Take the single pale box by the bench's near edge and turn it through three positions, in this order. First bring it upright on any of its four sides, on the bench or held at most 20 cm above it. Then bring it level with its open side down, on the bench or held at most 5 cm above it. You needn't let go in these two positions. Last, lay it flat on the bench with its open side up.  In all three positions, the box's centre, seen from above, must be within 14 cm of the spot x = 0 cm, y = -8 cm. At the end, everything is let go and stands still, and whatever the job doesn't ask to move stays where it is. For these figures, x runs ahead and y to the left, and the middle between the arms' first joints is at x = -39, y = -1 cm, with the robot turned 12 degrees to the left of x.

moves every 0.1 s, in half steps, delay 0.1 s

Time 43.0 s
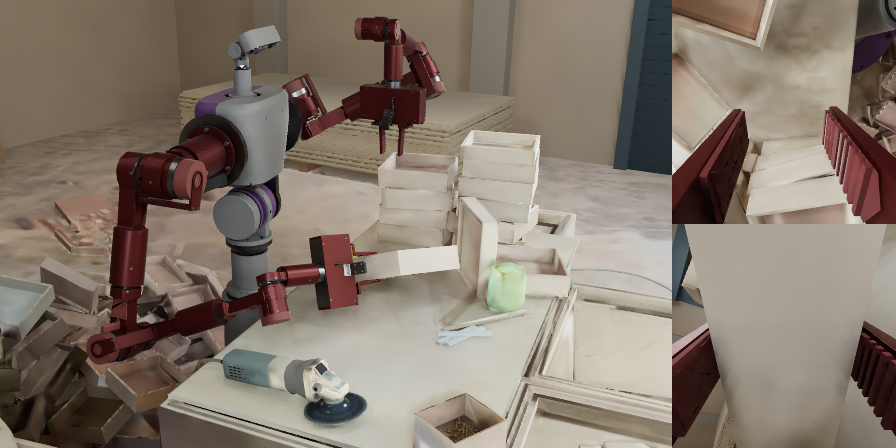C520 R521683650575520563507592462056e386710618 L533629711501600499411501546040e558581793

R502542499530508537490
R500538500517506523490
R500534500505502511490
R498524501
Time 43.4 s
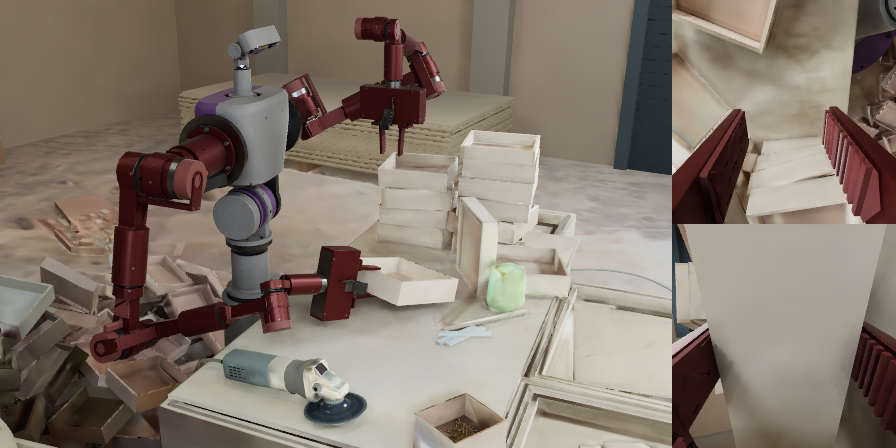C520 R521691649573526563482597482056e386711621 L533629711501600499411501546040e558581793

R500516500
R500506500
hold
hold
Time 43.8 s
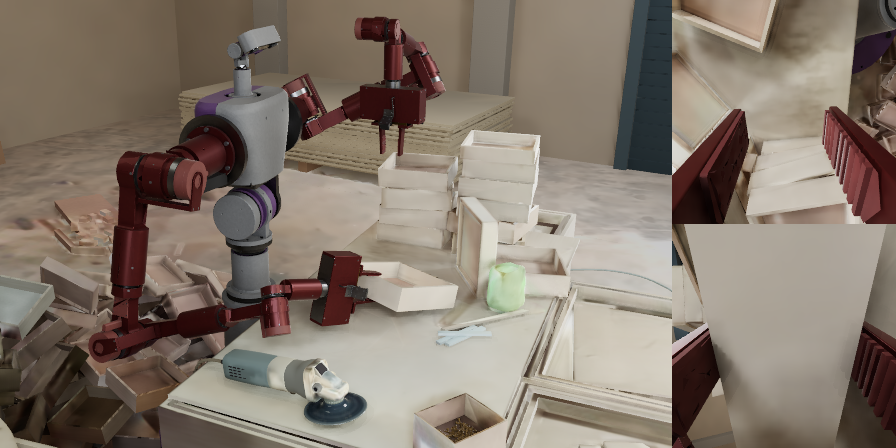C520 R521693649573526563481597482056e386711621 L533629711501600499411501546040e558581793

hold
R500502500499500503537
R500500500497500503537
R500502500496500506525
R501504502493500508500
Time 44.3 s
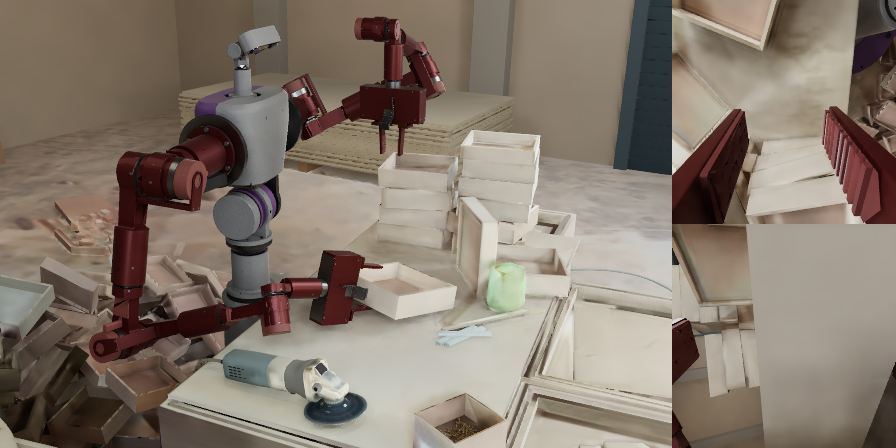C520 R521694649573528563479596481092e387711621 L533629711501600499411501546040e558581793

R503508503490500511500
R506512504489502514500
R509516505485502516500
R509518505483500516500
